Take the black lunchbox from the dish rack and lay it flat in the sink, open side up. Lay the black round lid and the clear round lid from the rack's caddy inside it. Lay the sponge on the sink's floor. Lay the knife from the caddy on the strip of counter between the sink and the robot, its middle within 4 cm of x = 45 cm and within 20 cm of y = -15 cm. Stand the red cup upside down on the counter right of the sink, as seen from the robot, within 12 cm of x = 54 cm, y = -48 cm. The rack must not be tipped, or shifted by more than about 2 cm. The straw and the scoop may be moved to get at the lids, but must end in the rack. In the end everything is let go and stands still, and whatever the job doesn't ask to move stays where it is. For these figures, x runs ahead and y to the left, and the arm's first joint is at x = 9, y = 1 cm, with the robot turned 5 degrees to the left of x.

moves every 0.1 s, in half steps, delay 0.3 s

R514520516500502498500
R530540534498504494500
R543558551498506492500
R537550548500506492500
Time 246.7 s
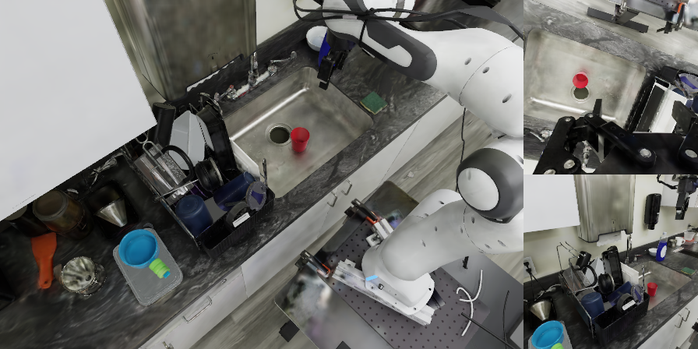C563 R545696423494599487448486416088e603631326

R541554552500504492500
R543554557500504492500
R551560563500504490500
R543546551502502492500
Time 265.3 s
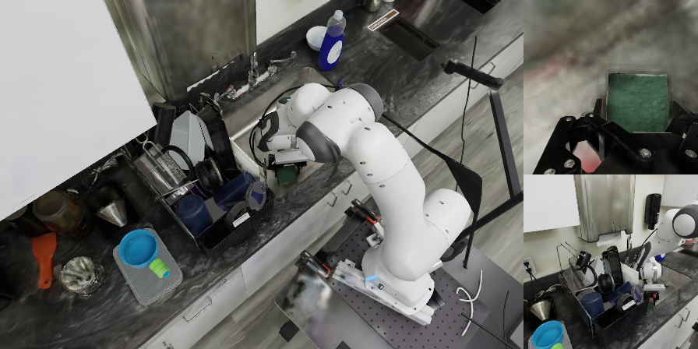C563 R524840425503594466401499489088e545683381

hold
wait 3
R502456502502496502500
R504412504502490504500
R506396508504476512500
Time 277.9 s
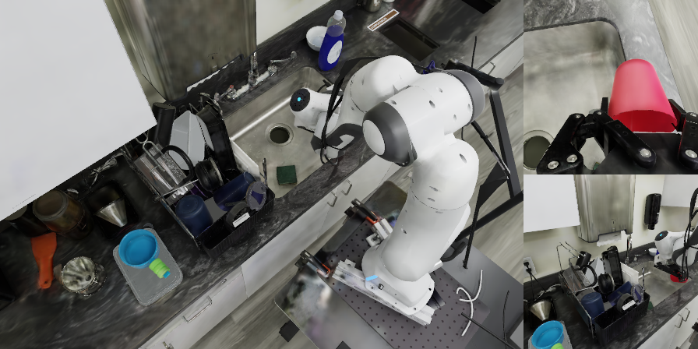C563 R571786437552583523544497411074e572641356

R558500497524500464490
R552510501522500466490
R534508512518498474490
R522514522516496480490
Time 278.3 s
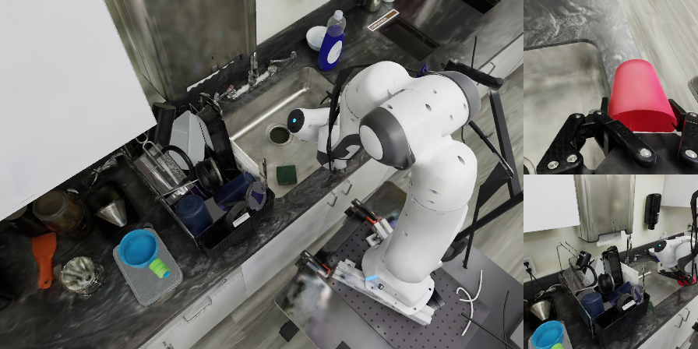C563 R579786431564572527542497409074e570641355

R514516530514496484490
R512516534512496486490
R508512536510496486490
R502510540510494488490
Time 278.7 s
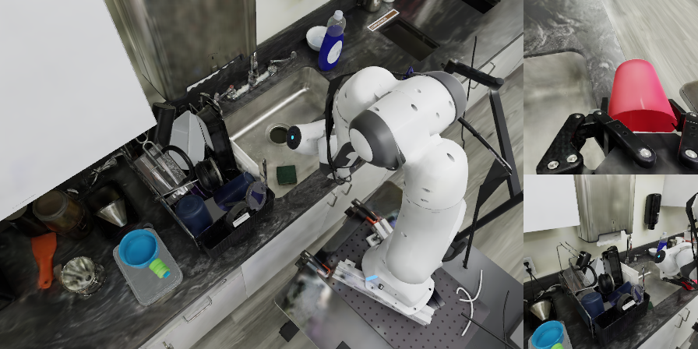C563 R584790427570565530541498409074e566643356

R497510544510494490490
R493510546510494492490
R493514546510494492490
R491516546510492494490
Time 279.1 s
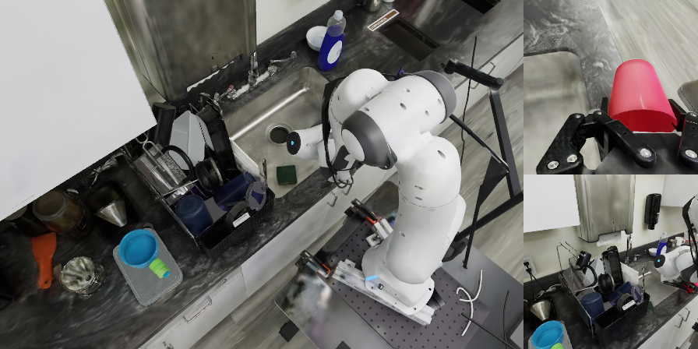C563 R586793425572563529540497408074e563646358

R489514546510492494490
R489510544508492494490
R487506544508492496490
R487504544508492496490
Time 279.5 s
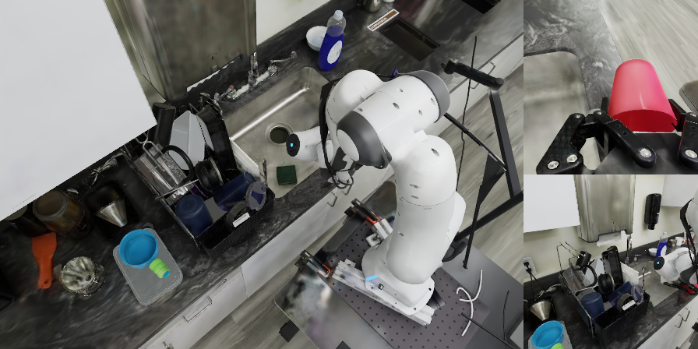C563 R587795426573562530539498408074e561647359

R488502542508492496490
R488502542508492496490
R490502534506494498490
R494504522
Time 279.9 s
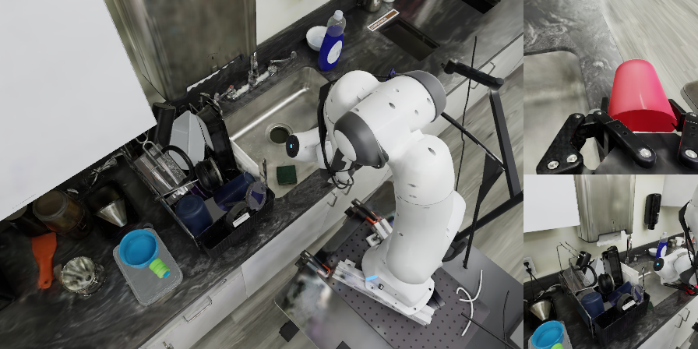C563 R587795426573561530539497408074e560648360

R498502512
R500500504
hold
R502498498
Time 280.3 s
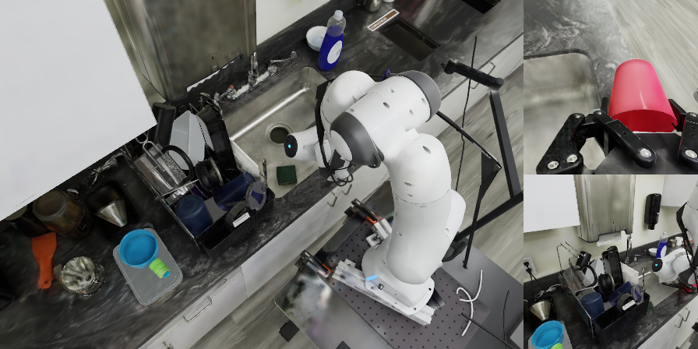C563 R585795431573559534543500410074e559650361

R504496498
R504496498
R502496498
R500496498
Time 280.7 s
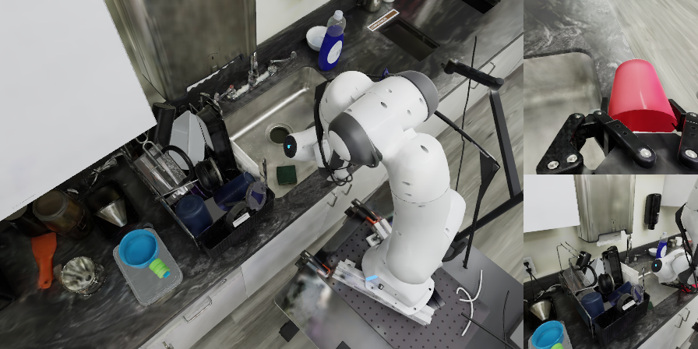C563 R585796431573559535543500410074e558650362

R498496498
R498496498
R500496498
R500494498
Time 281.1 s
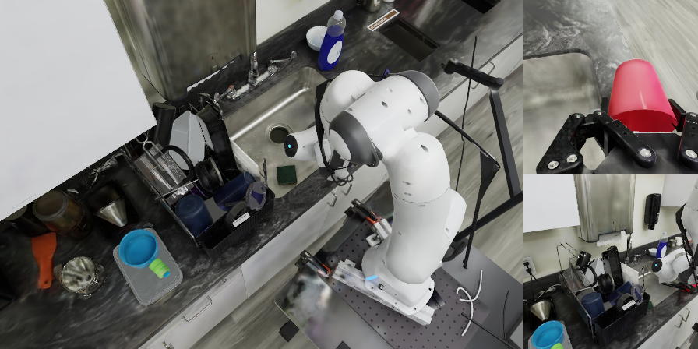C563 R585796431573559534542500409074e558650362

R500496498
R502496498500500500514
R502496498500500498514
R504498496500500498514
R504498496500500498509
R504498496
R502498496
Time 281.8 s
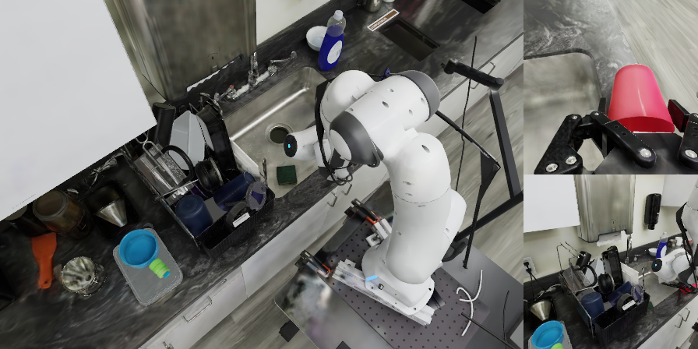C563 R585796432573559535543501410083e559650362

hold
hold
hold
hold
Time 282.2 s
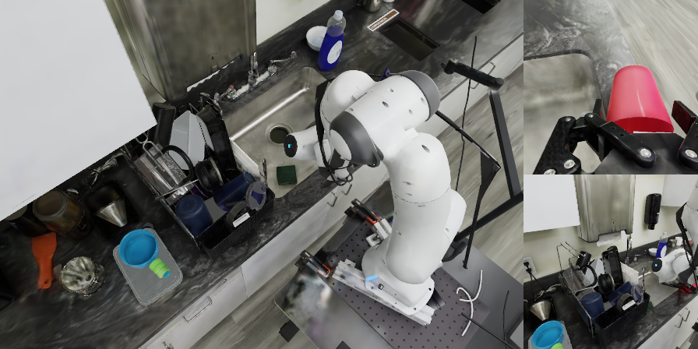C563 R585796431573559534542500409088e559650362

hold
R500502500494500514500
R500504500488500528500
R502506502480500542500
R506506504475500550500
R508502502475500552500
R506502500475500554500
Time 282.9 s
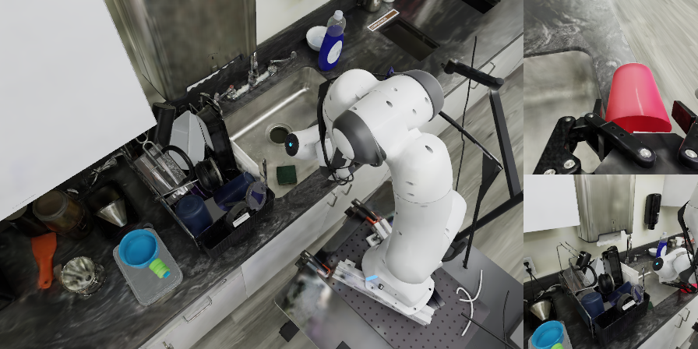C563 R585796431570563533542500409088e561648362

R500504496475502554500
R496506496475502554500
R494506498477502554500
R492506500477500554500
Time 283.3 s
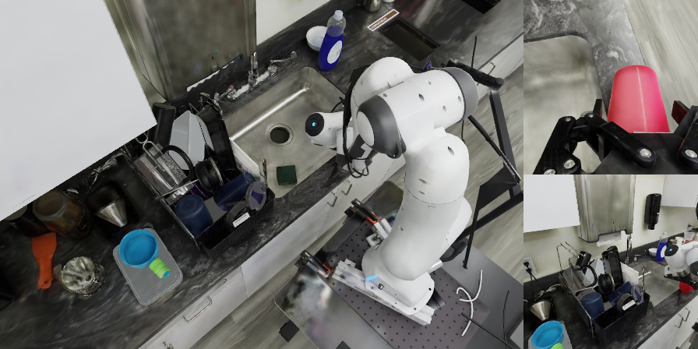C563 R586796432553581525543499410088e573644362

R492504502479500554500
R492504506481500552500
R496502508483500552500
R498502510483500552500
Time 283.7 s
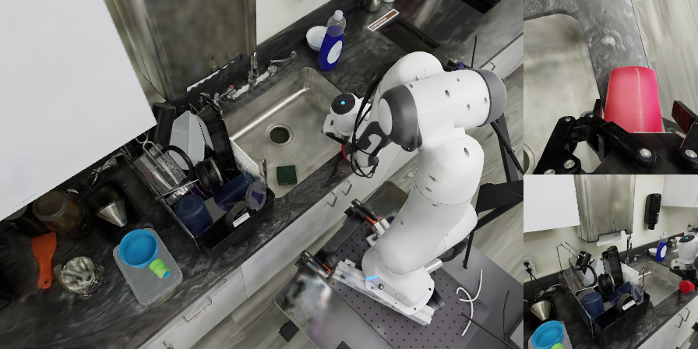C563 R587797431532594512542498409088e583641362

R500502514485500550500
R502504514485500550500
R502504514481500548500
R498504520481500550500
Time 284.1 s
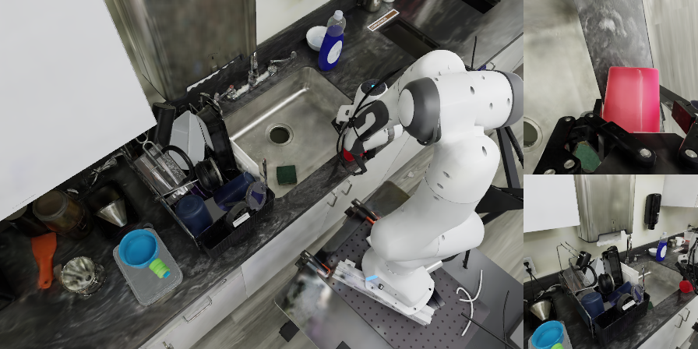C563 R586797430507600501542498409088e592640362

R496508524479502550500
R494514528479502552500
R492518530481504550500
R490522532483504550500
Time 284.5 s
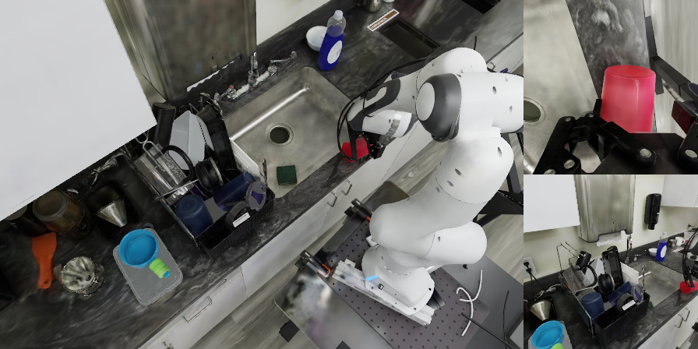C563 R587796428487599492543498410088e599640362

R488522534485504544500
R488520534488504538500
R488520534494506528500
R488518532498506520500
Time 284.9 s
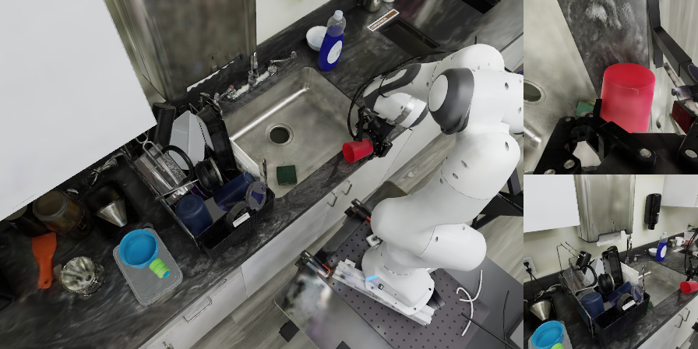C563 R588795428465592480544497410088e608644366

R488516528500506514500
R488514526500506512500
R490512526500506510500
R492512526500506510500
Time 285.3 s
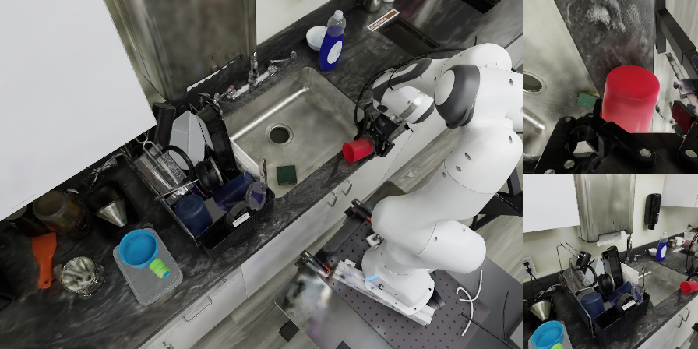C563 R588796429456587476544498410088e612647370

R496512522500504508500
R498512514500504506500
R500508508
hold
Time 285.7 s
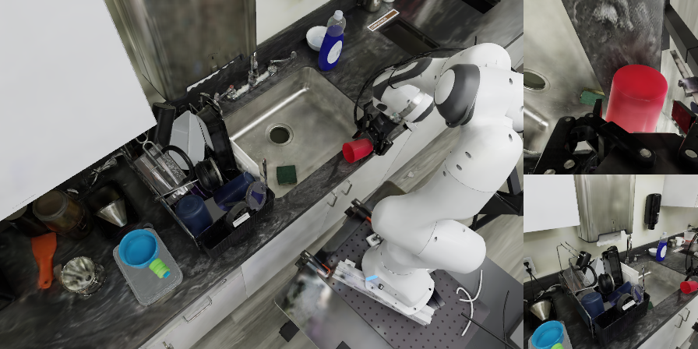C563 R587797430454585477543499410088e613648371

hold
R500496496
R500496496
R500496496
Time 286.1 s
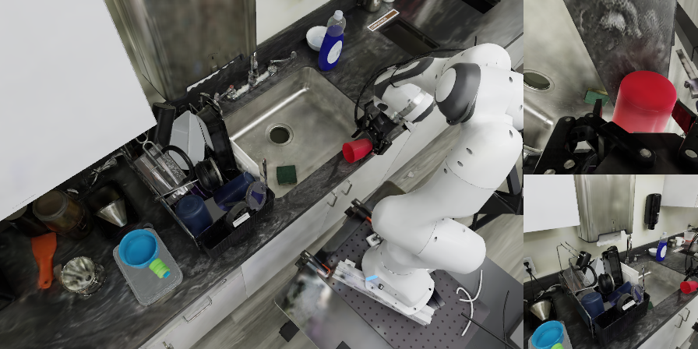C563 R586799432451584477542500409088e615650373

R500496496
R500496496
R500496496
R500496496
R500496496
R500496496500498498460
R500496494500498498460
R502498494500500498460
R502500494500500498460
R504502496500500498460
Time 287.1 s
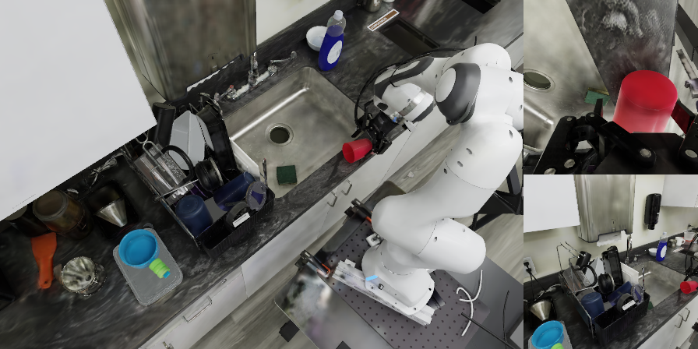C563 R586798432451584478542500409082e614650373

R504504498500500498460
R504504500500500498460
hold
hold
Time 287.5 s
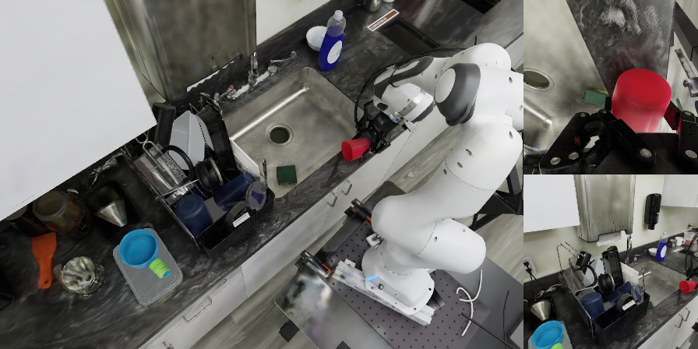C563 R586798432451584477542500409066e614649373

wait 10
R500474512506500484490
R498448520512502470490
R498438532516502458490
R498436534519502452490
R504446536521502452490
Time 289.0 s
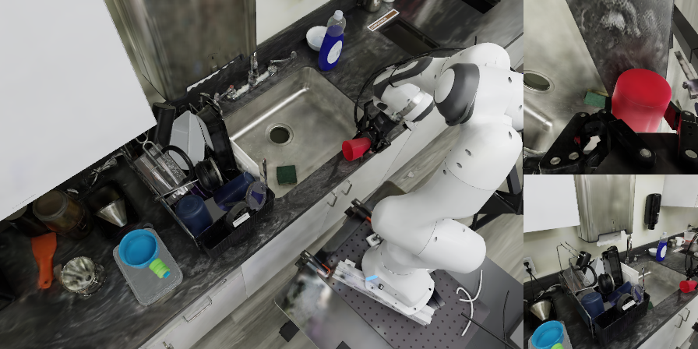C563 R587797433454586479542500409066e612648372

R512460538521502452490
R520472540519504452490
R521478544519506452490
R523482548519506454490
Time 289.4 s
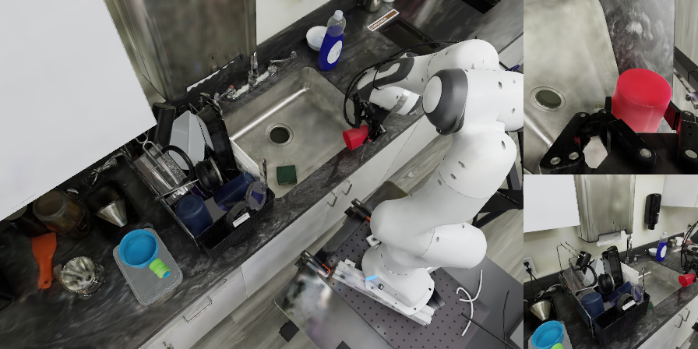C563 R587789441477597489542499409066e603643366

R523484552519506454490
R527486558519506454490
R529488566519506454490
R533492574519506454490
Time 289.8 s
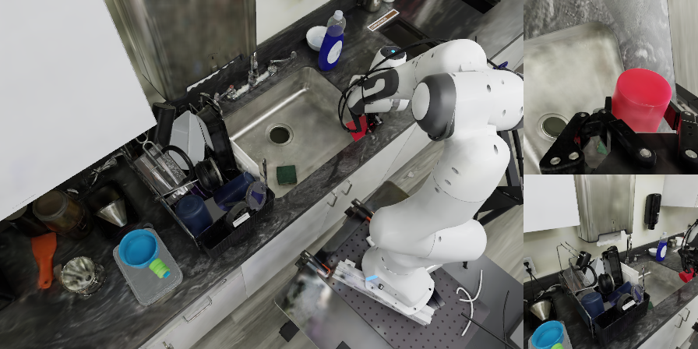C563 R590786449502600499541498409066e597641364

R535500578519506454490
R543508581517506450490
R547512583515508448490
R551512587515508448490
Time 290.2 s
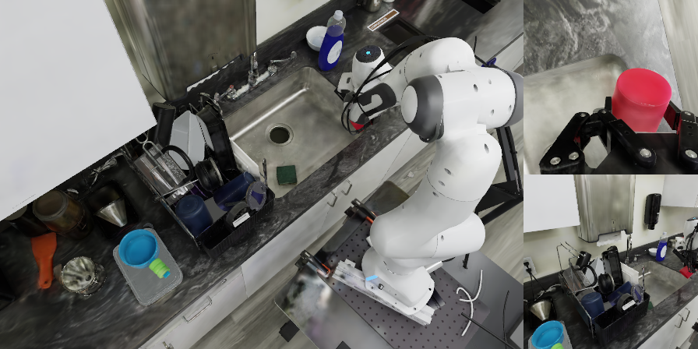C563 R593782457526596511540500408066e592642365

R551512591517508446490
R553512593519508446490
R553512593519508446490
R551512593519508446490
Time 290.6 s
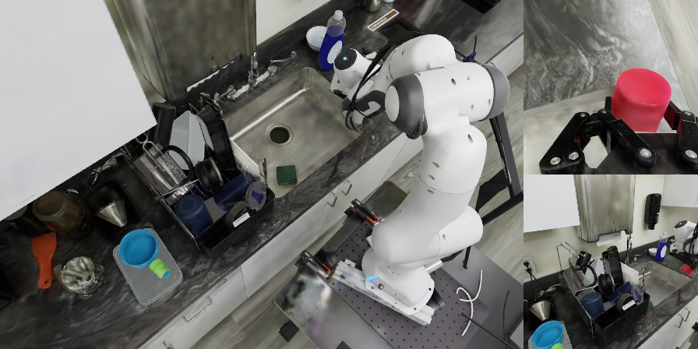C563 R598781466545587519539500408066e587645369

R551512593519508444490
R547516589519506448490
R543520583519506452490
R533520562512506464490
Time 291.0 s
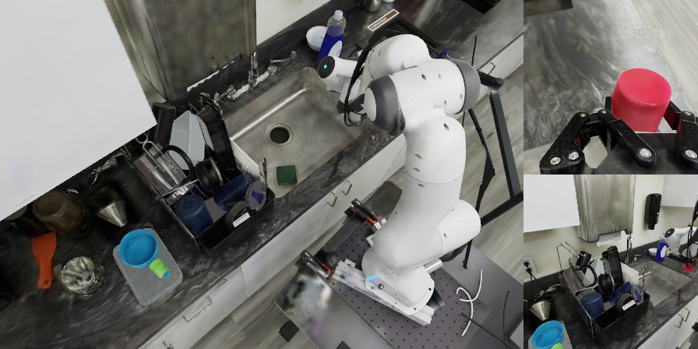C563 R605781479567569527537500407066e579653378

R525530546510506472490
R522534534506504478490
R520536526506504482490
R518534522504504484490
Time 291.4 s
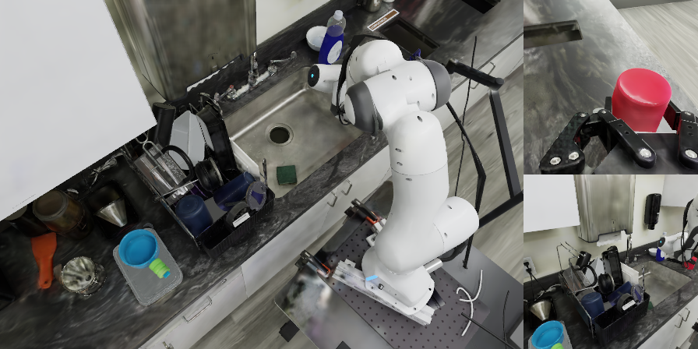C563 R609782488579553531536500407066e572663385

R516532516502504488490
R514528512502504490490
R512528508502504492490
R512528506502504492490
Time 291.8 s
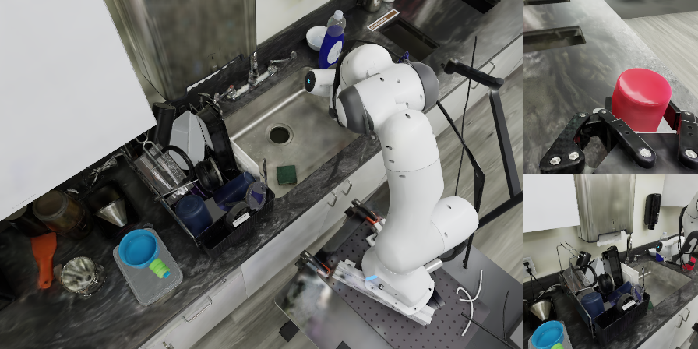C563 R611786491582548532536501407066e569669388

R512528504500504492490
R510524504500504492490
R510518504500504494490
R510514502500504494490
